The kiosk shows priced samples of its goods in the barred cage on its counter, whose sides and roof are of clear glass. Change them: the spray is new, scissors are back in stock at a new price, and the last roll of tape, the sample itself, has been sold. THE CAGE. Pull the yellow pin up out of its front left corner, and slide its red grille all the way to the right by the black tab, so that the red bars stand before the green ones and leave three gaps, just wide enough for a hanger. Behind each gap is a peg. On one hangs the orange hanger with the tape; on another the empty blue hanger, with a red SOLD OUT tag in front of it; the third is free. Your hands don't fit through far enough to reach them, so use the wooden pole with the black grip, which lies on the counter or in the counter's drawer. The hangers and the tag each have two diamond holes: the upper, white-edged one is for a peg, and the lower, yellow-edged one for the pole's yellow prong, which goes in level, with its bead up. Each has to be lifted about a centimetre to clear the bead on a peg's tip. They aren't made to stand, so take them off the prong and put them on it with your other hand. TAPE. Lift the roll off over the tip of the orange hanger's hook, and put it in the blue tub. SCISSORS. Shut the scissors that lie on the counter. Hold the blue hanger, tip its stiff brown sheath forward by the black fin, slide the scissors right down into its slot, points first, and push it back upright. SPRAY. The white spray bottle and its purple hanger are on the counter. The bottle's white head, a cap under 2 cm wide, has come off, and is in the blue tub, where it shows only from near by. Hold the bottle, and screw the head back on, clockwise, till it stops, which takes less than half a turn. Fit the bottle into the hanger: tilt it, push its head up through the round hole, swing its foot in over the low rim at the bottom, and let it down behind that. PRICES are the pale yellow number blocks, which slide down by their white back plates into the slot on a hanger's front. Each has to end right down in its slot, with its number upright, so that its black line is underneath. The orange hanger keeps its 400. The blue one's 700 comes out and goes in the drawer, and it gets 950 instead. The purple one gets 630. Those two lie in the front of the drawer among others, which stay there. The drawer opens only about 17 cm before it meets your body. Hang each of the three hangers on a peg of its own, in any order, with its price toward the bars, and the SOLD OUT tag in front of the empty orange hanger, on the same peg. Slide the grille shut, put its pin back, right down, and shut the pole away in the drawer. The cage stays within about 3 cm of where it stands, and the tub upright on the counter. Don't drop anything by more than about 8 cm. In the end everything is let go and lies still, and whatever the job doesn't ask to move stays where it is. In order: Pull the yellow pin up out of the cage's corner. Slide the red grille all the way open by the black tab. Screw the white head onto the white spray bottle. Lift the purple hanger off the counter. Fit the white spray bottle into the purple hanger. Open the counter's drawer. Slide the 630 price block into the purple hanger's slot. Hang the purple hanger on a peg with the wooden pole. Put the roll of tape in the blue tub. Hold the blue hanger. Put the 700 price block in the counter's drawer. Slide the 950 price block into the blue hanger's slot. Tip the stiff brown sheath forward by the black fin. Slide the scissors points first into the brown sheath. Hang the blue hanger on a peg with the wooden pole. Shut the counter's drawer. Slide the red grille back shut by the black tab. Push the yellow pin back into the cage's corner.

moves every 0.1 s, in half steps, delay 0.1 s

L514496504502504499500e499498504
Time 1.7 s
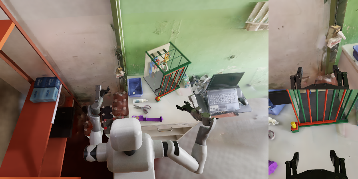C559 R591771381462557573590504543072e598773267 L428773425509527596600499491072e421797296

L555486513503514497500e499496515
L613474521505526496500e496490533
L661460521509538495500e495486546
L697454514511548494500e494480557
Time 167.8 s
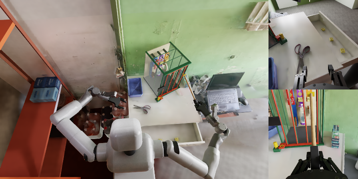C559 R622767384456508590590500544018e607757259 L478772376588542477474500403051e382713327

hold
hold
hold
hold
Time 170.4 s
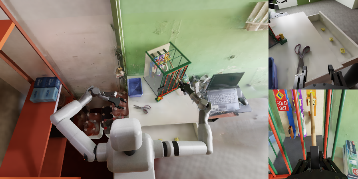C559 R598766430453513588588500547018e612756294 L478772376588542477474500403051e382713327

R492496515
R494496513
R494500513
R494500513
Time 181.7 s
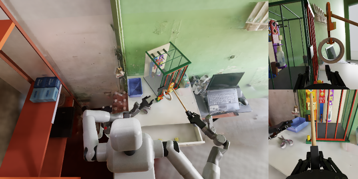C559 R597758355442514581581500558018e594745233 L536772394578470555558502419037e414752345

R478502491e486510490 L507498502501498497500
R480502490500498500490e485512492 L505498503
R483498493 L505498503501498497500
R483502493 L505498503
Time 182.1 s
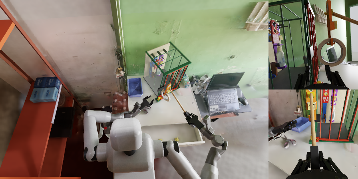C559 R593758353441514580581500559018e592746232 L537772395577469556559502419037e416754345

R485502492498498501490 L504498501
R487502494 L504498501499498498500
R487502494
R490502495 L504498501
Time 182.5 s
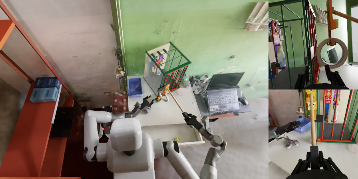C559 R590758352441514579580500560018e590746231 L537772395576468556560501420037e416754345

R494504496
R494504496500498500490 L503500501501498497500
R492504496 L503500501
R492504496 L504500501
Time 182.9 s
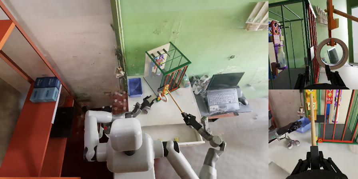C559 R589758352440513579580500561018e590746230 L538772395576468557560501420037e417755345

R490502497 L503498501
R490502497 L504498501499498498500
R490504495 L505498503
R492504494497498499490 L504500501
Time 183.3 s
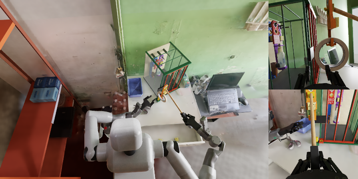C559 R587758351440513579579499561018e589746230 L538772395575467557561500420037e418755345

R492504494 L503502501501498497500
R492502494e493508498 L503502501
R490502495e493510498 L504500501
R493500498 L503498501501498497500
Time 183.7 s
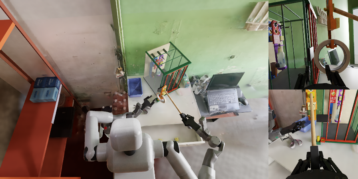C559 R586758350439514578579500561018e588746229 L539772395575467558561500421037e419756344

hold
hold
hold
hold
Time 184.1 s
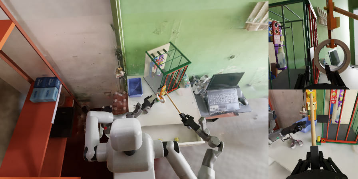C559 R585758350439514578579499562018e587747229 L539772395574466558562500421037e419757344

hold
hold
hold
L511494509
L521490518
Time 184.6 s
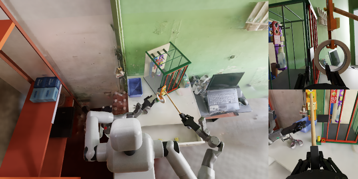C559 R585758350439514578579500562018e587747229 L540772396573465558562499422037e421757345

L526486521
L522486520
L518488515
L510494509
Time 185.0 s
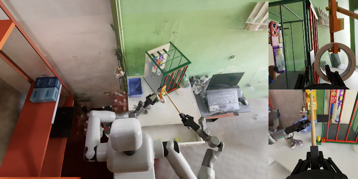C559 R585758350439514578579500562018e587747229 L544770399574465558562499421037e424756345

L509494508501500502500
L510494509
L511490509
L510492509e505510496
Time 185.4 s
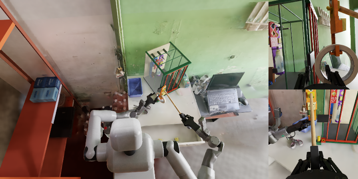C559 R585758350439514578579500562018e587747229 L546769401574466558562500422037e426756346

L511492509e507512496
L507498508
L503500503500500500463
L500502500500500500463
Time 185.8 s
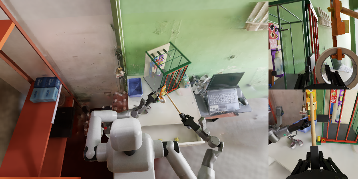C559 R585758350439514578579500562018e587747229 L547767403574466558562500422024e427757345

L500502500501500502476
L500500500501500502486
L500500500500500500486
L500500500500500500486
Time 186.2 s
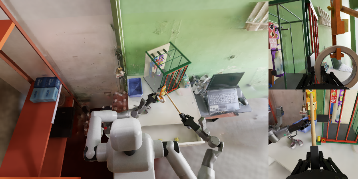C559 R585758350439514578579500562018e587747229 L547768403574466558562500422015e426757346

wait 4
L500490500
L500480500
L500474500
L500472500
L488482489
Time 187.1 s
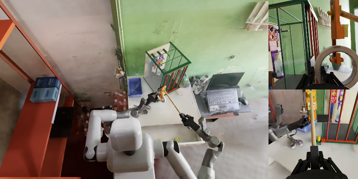C559 R585758350439514578579500562018e587747229 L548765402574466558562501422015e425756346

L475492481
L468498475
L470500474e465506491
L475500477e471506491
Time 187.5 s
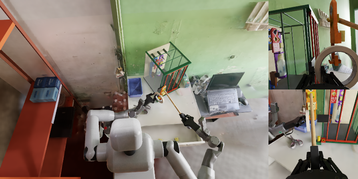C559 R585758350439514578579500562018e587747229 L542763398574466558562501422015e420754345

L480502486
L485502486
L487502487
L487502487
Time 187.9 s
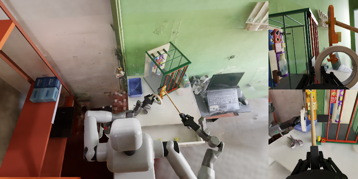C559 R585758350439514578579500562018e587747229 L539763396574466558562501422015e416755344

L490502489
L488504489
L488502489
L491502492
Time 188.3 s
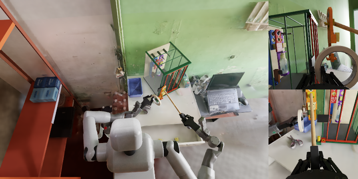C559 R585758350439514578579500562018e587747229 L536763394574466558562501422015e413754344

L498502494
hold
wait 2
L494506506497500505490
L486508515494500513490
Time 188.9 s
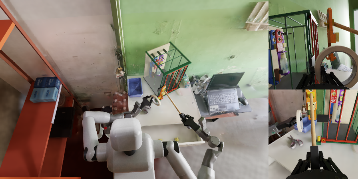C559 R585758350439514578579500562018e587747229 L536764394574467559562500422015e411753343

L474510530490498520490
L468510536488498527490
L463512540485500530490
L464510542485500530490
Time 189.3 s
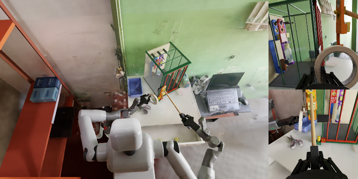C559 R585758350439514578579500562018e587747229 L529768401578489562562504422015e405745343

L462508544486500532490
L462506544486500532490
L461502547487498530490
L463504546487498530490
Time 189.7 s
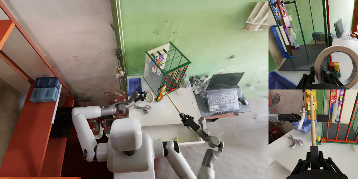C559 R585758350439514578579500562018e587747229 L523772408578512562561508421015e400734343

L462506549486498532490
L460504551486498532490
L460502551487498530490
L462504549487498530490
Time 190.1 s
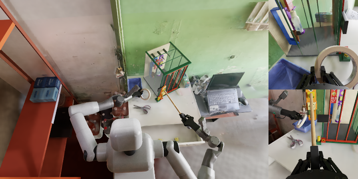C559 R585758350439514578579500562018e587747229 L514776416571538559559513420015e400724343

L462508549486498532490
L462508551486498532490
L462508551485498530490
L462510549483498531490
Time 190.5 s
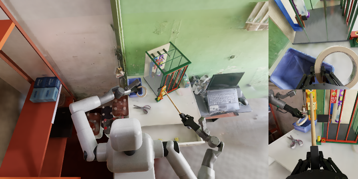C559 R585758350439514578579500562018e587747229 L506780425559560553556517419015e406716345

L460512550484498533490
L460510551486498532490
L460510551486496532490
L460512551486496532490
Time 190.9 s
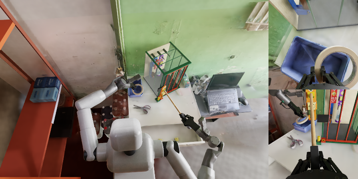C559 R585758350439514578579500562018e587747229 L498784434542579544552519417015e418711348

L472532541491498522490
L481554532494498515490
L487562517495498510490
L497564510
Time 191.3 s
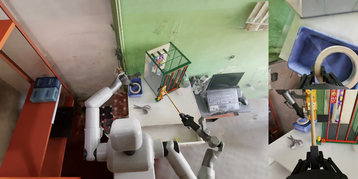C559 R585758350439514578579500562018e587747229 L493791441529587539550521416015e432713350

L501568504
L500560500
L500540500
L499516503500500500514
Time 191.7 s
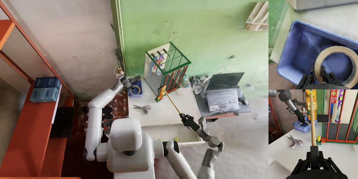C559 R585758350439514578579500562018e587747229 L493803441528588539550521416015e435720352

L500506500500500500512
L501500502500500500509
hold
hold
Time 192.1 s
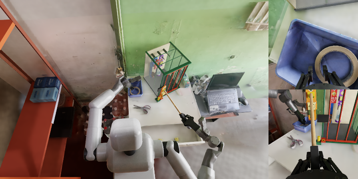C559 R585758350439514578579500562018e587747229 L493804442528588539550521416025e435721352

hold
hold
L499482498
L499464498
L499436498e484476497
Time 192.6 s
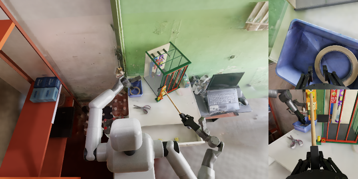C559 R585758350439514578579500562018e587747229 L492801441527588539550521416025e435719351

L501420497e484468495
L506420498
L502430499
L502460499
